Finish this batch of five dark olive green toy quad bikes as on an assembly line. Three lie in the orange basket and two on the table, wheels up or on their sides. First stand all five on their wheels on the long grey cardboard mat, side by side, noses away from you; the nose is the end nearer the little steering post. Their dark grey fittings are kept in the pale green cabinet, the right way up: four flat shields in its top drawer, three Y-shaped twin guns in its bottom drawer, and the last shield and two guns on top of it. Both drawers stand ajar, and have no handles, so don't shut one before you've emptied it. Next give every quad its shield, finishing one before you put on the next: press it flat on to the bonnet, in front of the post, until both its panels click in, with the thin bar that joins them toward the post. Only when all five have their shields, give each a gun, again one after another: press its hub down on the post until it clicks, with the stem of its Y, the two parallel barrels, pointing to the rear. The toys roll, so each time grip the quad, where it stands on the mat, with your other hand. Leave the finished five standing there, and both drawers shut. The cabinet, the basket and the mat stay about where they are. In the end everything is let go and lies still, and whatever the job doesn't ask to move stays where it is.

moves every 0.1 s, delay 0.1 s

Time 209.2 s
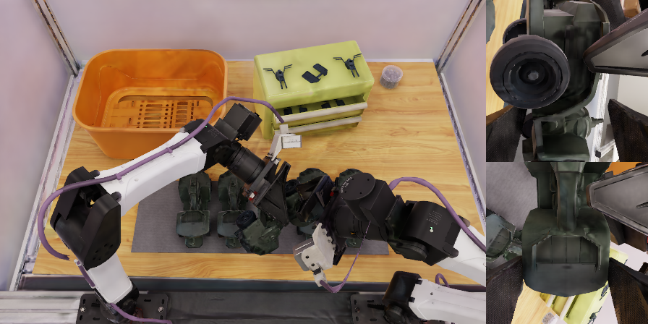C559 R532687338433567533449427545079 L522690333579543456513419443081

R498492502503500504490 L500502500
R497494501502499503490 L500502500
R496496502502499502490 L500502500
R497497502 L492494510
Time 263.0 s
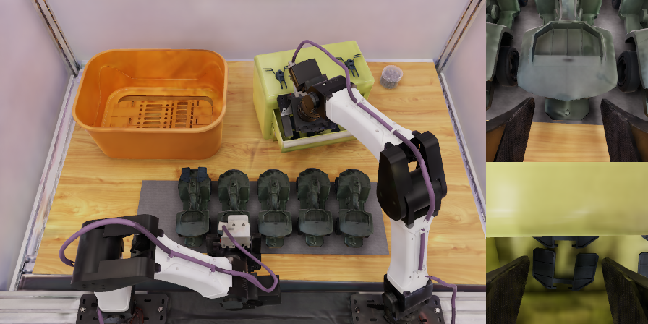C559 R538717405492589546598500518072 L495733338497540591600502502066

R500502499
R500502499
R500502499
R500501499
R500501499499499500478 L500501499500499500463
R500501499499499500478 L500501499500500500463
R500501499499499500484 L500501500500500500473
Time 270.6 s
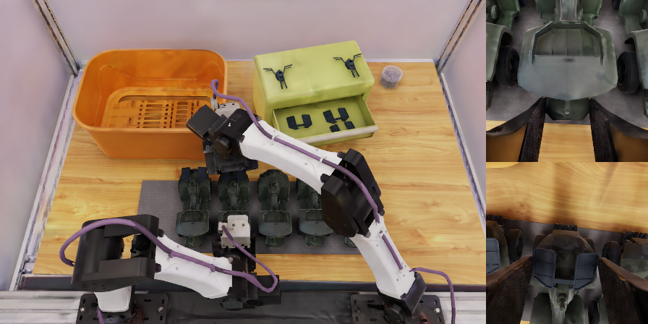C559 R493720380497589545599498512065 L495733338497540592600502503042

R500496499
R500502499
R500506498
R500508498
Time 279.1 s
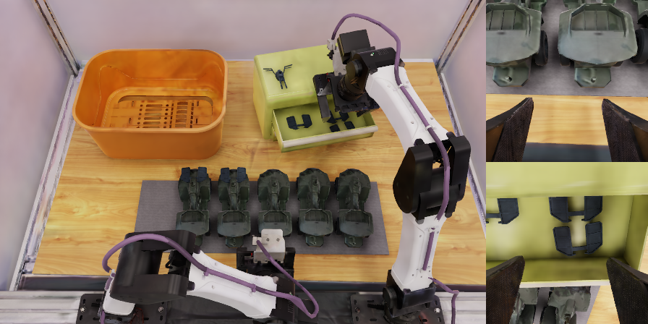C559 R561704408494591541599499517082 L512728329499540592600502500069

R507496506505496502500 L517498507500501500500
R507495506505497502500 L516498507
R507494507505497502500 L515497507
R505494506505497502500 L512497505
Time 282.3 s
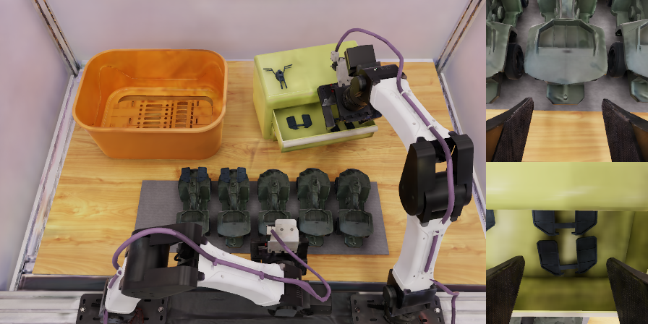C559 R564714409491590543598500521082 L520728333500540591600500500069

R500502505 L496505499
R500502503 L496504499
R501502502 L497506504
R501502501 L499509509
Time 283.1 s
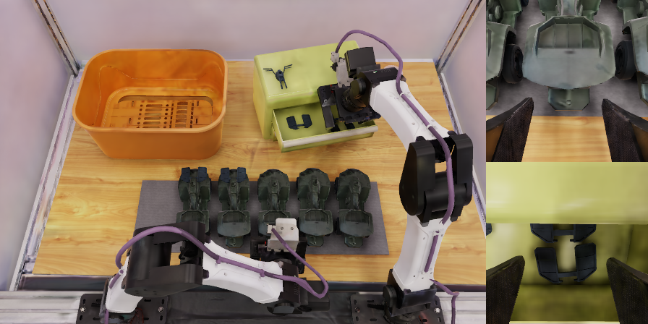C559 R564715410490589545598500520082 L519732336500540591600503499069

L502504508
R500504500 L503501505
R500507500 L503500502
R500509500
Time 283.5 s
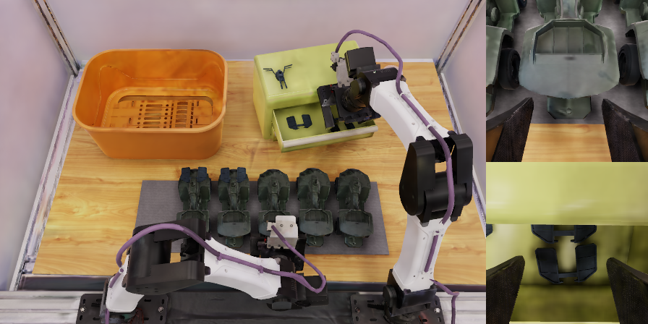C559 R564715410490589545598500520082 L519733338500540591600503499069

R500510500
R500507501
R500504501
R500502501
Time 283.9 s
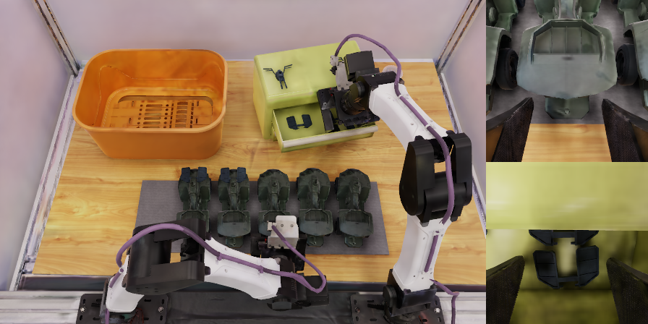C559 R564717410490589545598500520082 L519733338500540591600503499069

hold
hold
hold
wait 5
R500501500500500499468 L500500500500499500460
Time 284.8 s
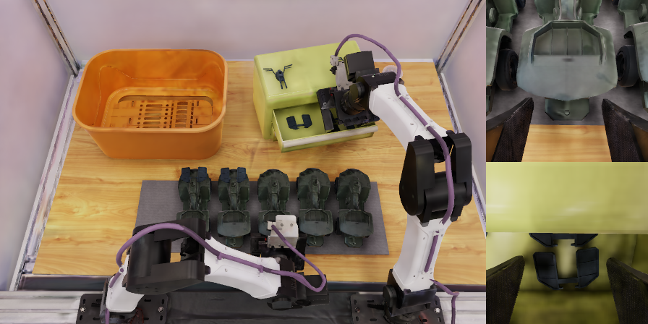C559 R564717410490589545598500520082 L519733338500540591600502499069

R500501500500500500468 L500500500500499500460
R500502500500500500477 L500500500500499500472
R500501499499500500487 L501499500500499499488
R500502499499500500487 L501499499499499499488
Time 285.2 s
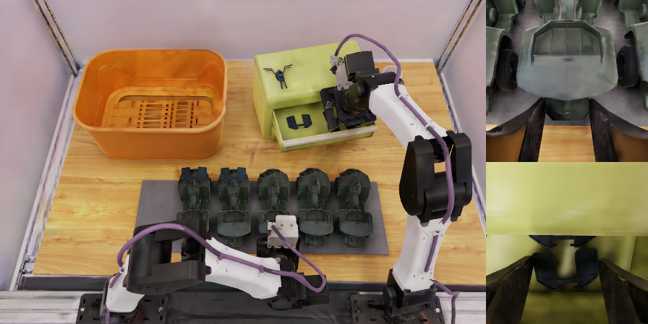C559 R564717410490588546598500520064 L519733338500540592600503499042

R500501498499500500487 L501499499499499499488
R499489500
R499476502 L502499499
R499464503 L502499499
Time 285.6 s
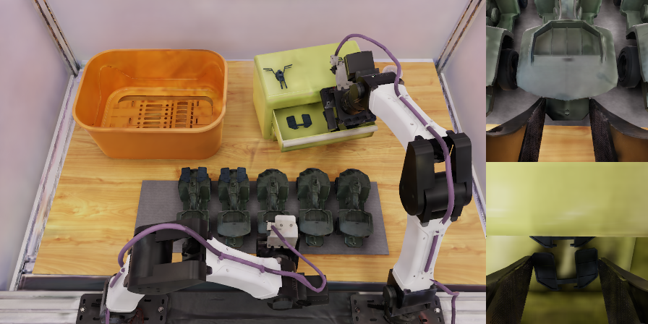C559 R564717410490589545598500520064 L519733338499540592600503500042

R498454506 L502499499
R497453502 L502499499
R496457496497501499490 L502499500
R489464484496503499490 L502499500
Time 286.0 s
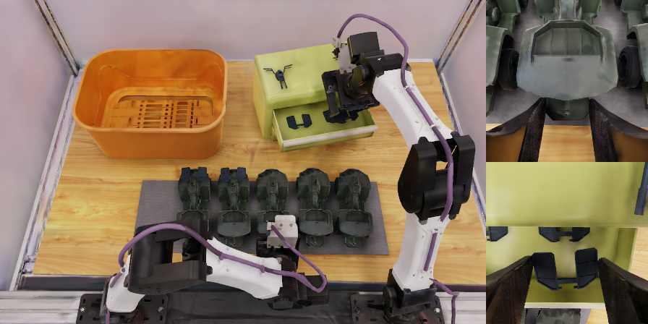C559 R563702414490587549598500520064 L519733338499540592600503500042

R482469474495505499490 L502499500
R482479473495505500490 L502499500
R476479469497506499490
R475474468500508500490
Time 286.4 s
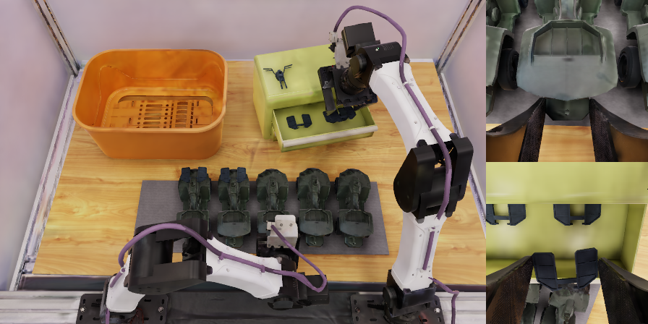C559 R558700408490590542598502519064 L519733338498540592600503501042

R475471466502510499490
R472473462503510499490
R472479460503511499490
R474487461502511499490
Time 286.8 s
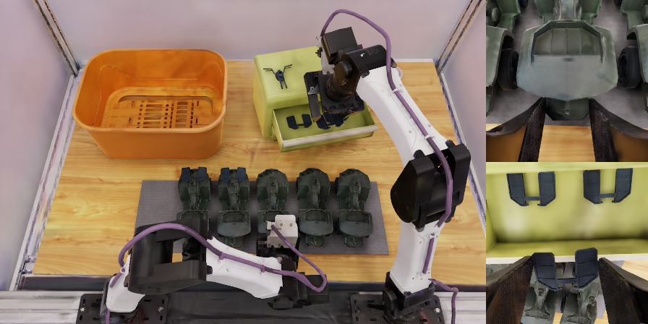C559 R549696400492590542599502515064 L519733338498540592600503501042

R473493464502512499490
R473496467502512499490
R473497470503512498490
R472500474504512499490
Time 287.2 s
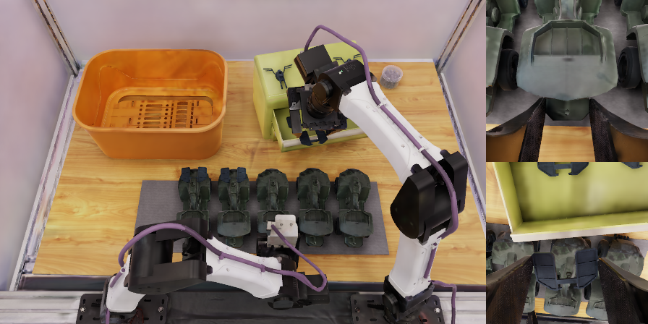C559 R538698388496591541600501508064 L519733338498540592600503501042

R471503477505512499490
R472504481506512499490
R473505489507512500490
R475506497508511500490
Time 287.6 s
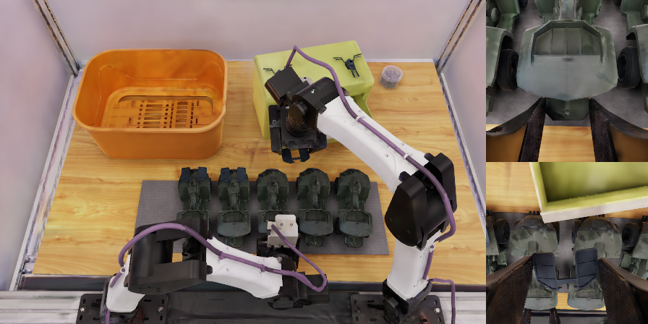C559 R529702381499592540600499503064 L519733338498540592600503501042

R479509501507511500490
R483512503505510498490
R488511504504508498490
R492510504504506498490
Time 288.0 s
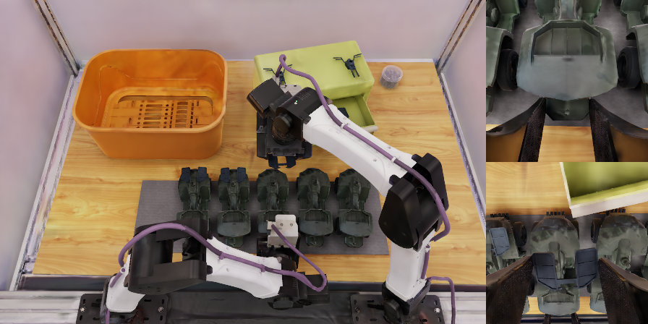C559 R522706379502591542600500496064 L519733338499540592600503500042

R494506505505505498490
R495506505505504498490
R494507504504503498490
R495509503504503498490
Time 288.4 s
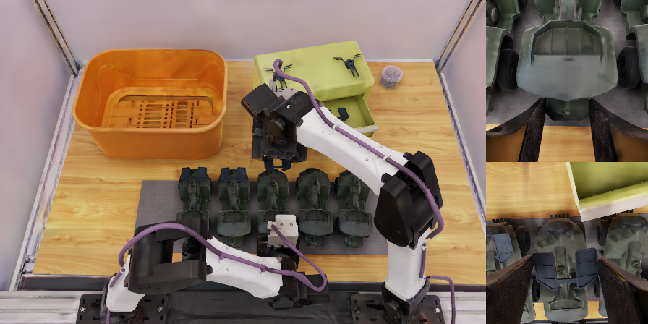C559 R520708380502590543600501493064 L519733338499540591600503500042

R495509503504503498490
R495508503504503497490
R496505504504502497490
R497503504503502497490
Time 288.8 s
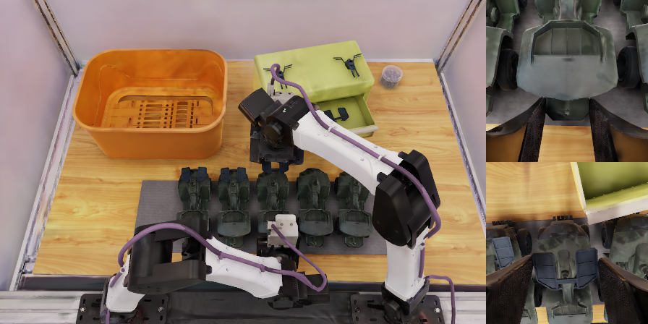C559 R519710379503590544600501492064 L519733338499541591600503500042

R499500503503502498490
R499499503503502498490
R499498503504502498490
R500498503504502498490
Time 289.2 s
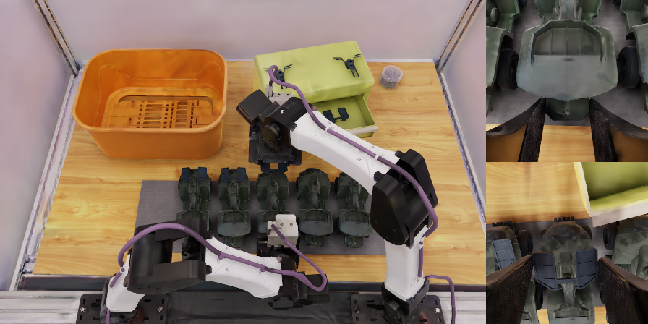C559 R519711380503590544600500492064 L519733338499541591600502500042

R500498502503502498490
R500499501
hold
hold
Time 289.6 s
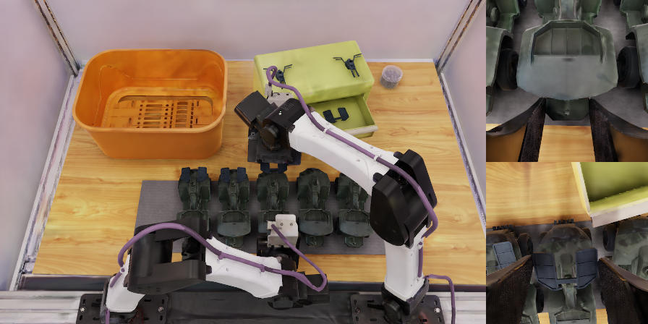C559 R518711380505589546600499490064 L519733338499541591600502500042

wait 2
R499498500
R498503500500498500490
R498508500499497500490
R498512500499497500490
R498515500499497500490
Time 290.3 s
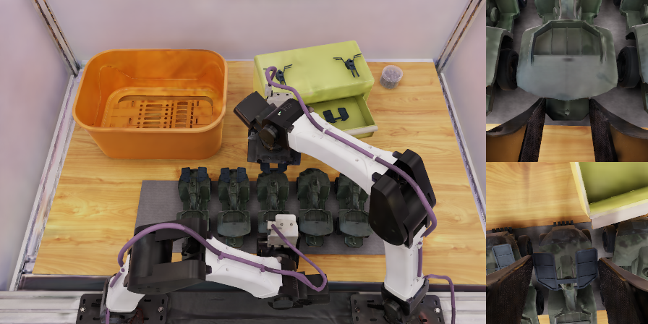C559 R518712381505588547599499490064 L519733338499541591600502500042

R499515498498496500490
R499515498498497500490
R499514499499497500490
R499513499499497500490
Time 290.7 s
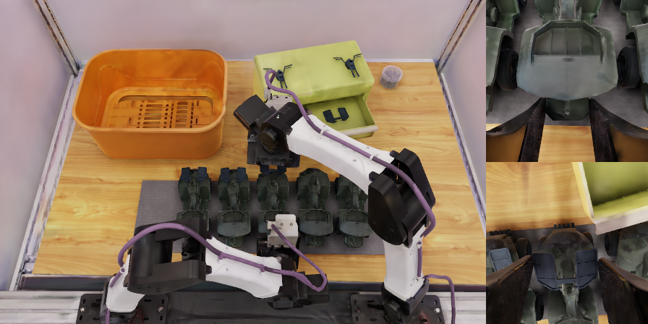C559 R518715381505588547600499490064 L519733338499541591600502500042

R499511498498497500490
R499508498498497500490
R499506498499497500490
R500505498499497500490
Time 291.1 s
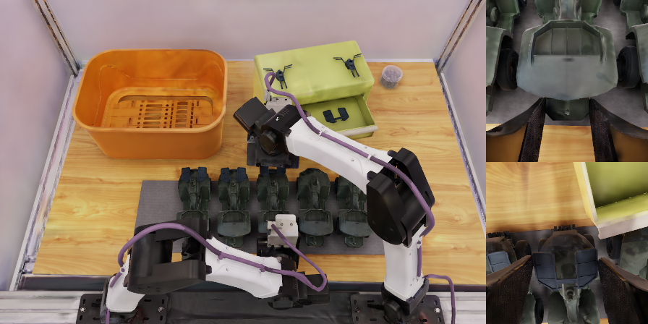C559 R518716381505588547600499490064 L519733338499541591600502500042

R500505497498497500490
R500504497498497500490
R499502498
R499501498
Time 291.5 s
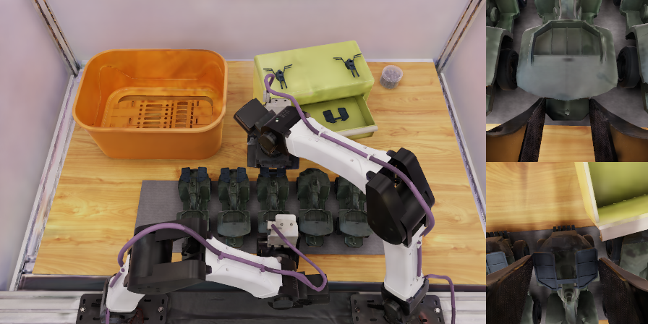C559 R518717381505588546600498492064 L519733338499541591600502500042

R499504498
R500506499
R500506500
R500504501
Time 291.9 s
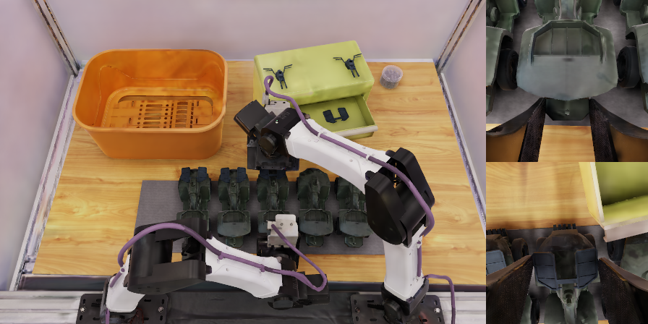C559 R518719380505589545600498494064 L519733338499541591600502500042

R499500502
hold
hold
R499499502
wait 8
R499502502
R499506502
R499507501
R499510501
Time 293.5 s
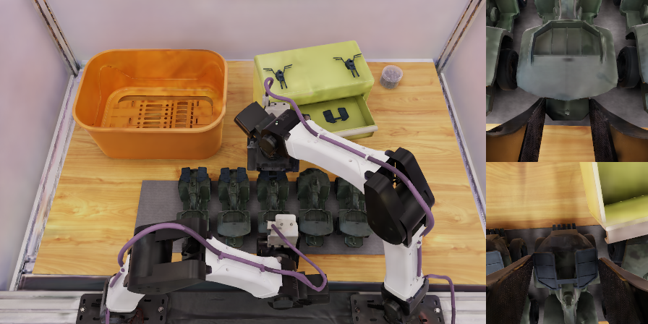C559 R518720380504589545600499494064 L519733338499541591600502500042

R500512501
R500513501
R500512500
R501512498
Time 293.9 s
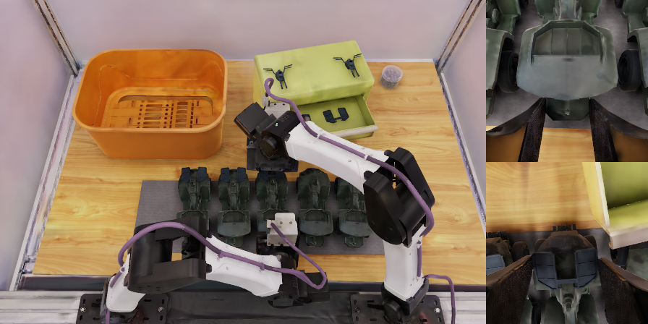C559 R518721381504589546600500493064 L519733339498541591600502501042

R501510498
R502508498
R502506498
R502506498
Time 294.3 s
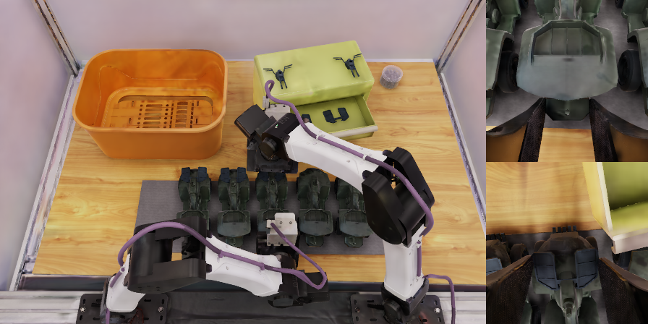C559 R518722381504589546600500493064 L519733339498541591600502501042

R502506498
R502506498
R502506498
R502506498
R502506498
R502506498
R502506498
R502506498
R502503498
R502500498
R502500498499500499519
R502500498499500499519
R502500498499500499516
R503500498
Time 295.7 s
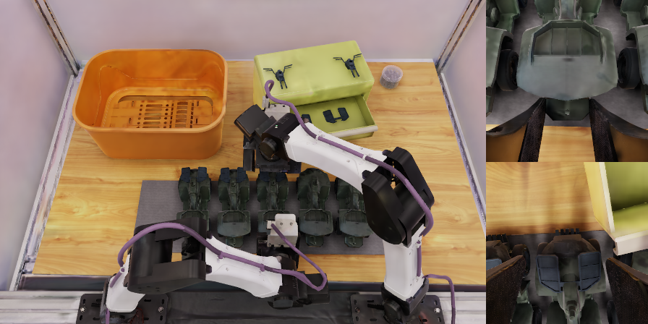C559 R517722381503588547600500493082 L519733338499541591600502500042

R503500497 L499500502
R503500497 L499500502
R503499497 L499500502
R503499497 L499500502
R503499498 L500500502
R502486497
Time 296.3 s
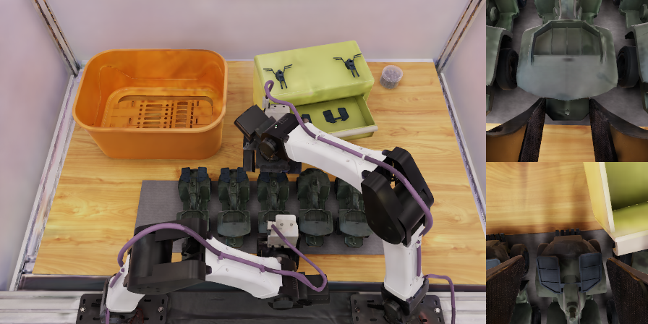C559 R518722380504589546600499493082 L519733338499541591600502500042

R501474496
R500462496501499501500
R498454496503499502500
R501454493507497505500
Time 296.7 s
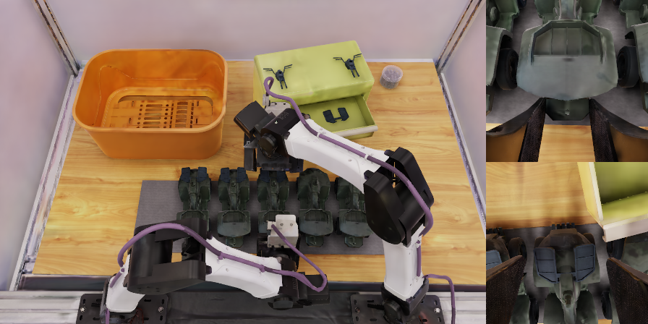C559 R518717380505590544600497493082 L519733338499541591600502500042

R504454491510495507500
R509453492516491511500 L500500500500500500528
R511455495520488514500 L500500500500500500528
R514458507522486516500 L500500500500500500523
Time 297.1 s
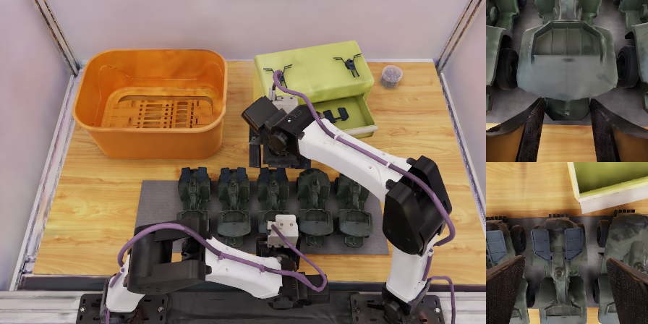C559 R523708375499586550600502498082 L519733338499541591600502500067

R516457521523485517500
R508463526519488514500
R509466532516489511500 L500497495
R507468533514488508500 L500493491
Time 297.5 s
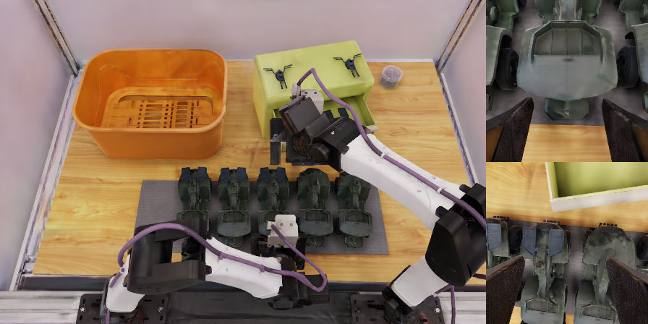C559 R530700379485578561599513508082 L519733338499541591600502501069

R512469534512487507500 L500490488
R517469540511488505500 L500488483
R516468543510488503500 L499488479500502501500
R511467546510488502500 L498488478
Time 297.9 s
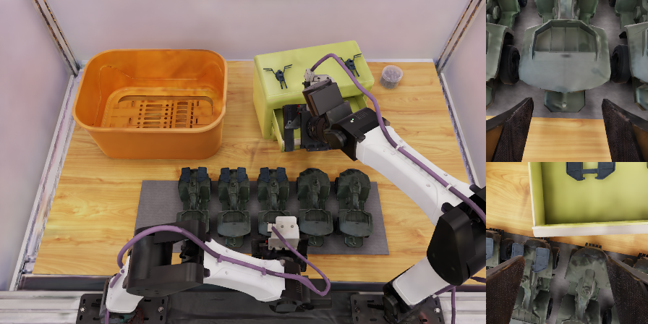C559 R538697388479575562598515516082 L520730334500541591600500501069

R505481548508489497500 L505488476500503502500
R504499545505490493500 L513487475499504501500
R501505534504492492500 L513491480499504501500
R496514525504494492500 L519501489498504504500
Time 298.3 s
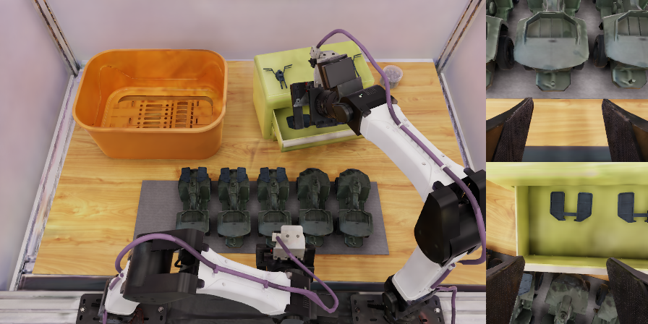C559 R541698401479575562597508523082 L525723327505541591600495496069

R492517520506496493500 L523510498497503507500
R489517520507497494500 L531513502497503507500
R491511519508499496500 L522515501497503508500
R492505514507499498500 L516517507497502508500
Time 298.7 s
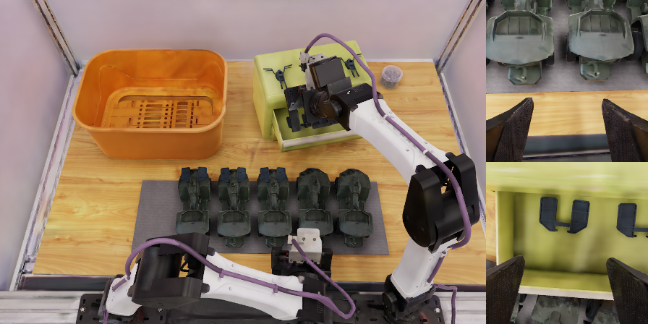C559 R540705405482577561597502526082 L534722326508542591600495494069

R494497511507500500500 L513517510497501508500
R495491510507500501500 L516517511496501507500
R495492509507500501500 L515518510496501507500
R495493508506500501500 L512518508497501507500
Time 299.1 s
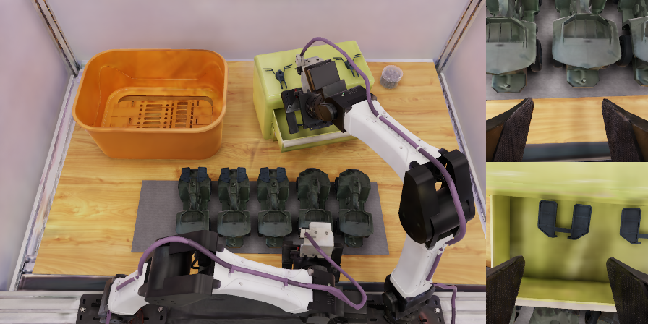C559 R540706406483577562597501526082 L538723329506543590600497494069

R495493507505500501500 L510518506497502506500
R496494504504499500500 L509517505497502506500
R497496502 L508517505497502506500
R499497501 L509516505497501506500
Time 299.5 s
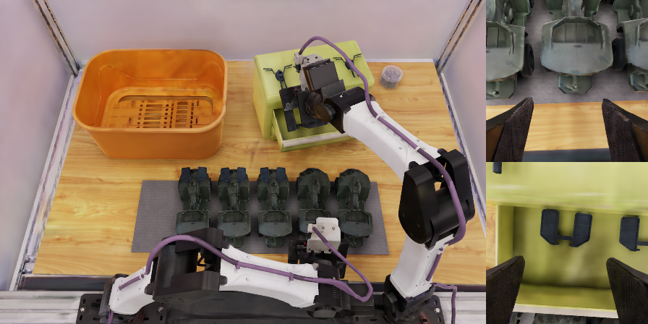C559 R538705407482574565596500527082 L541724331506544589600498494069

L509517505497501505500
L505517503498501505500
L501517502498501506500
L501516501498501505500
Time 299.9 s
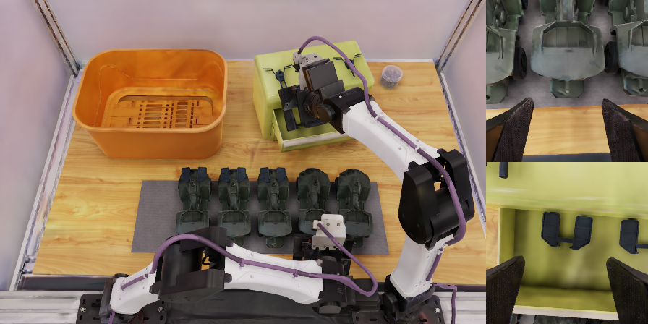C559 R538705408482574565596500527082 L543724332506545589600498494069

L501516500498501505500
L500515500498501505500
L500515500498501505500
L500514501498501505500
L500509501499501503500
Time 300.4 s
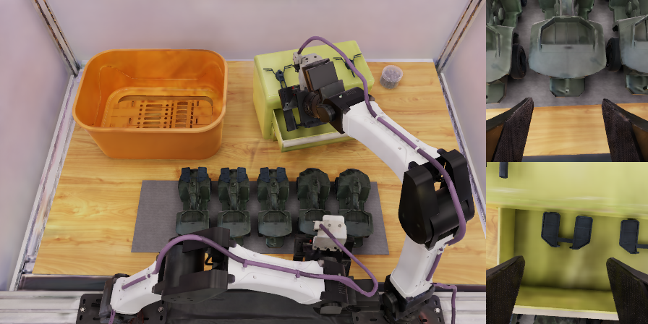C559 R538705408482574565596500527082 L542727332505546589600502494069

L501503500
L502498500
L501498499
L500498499
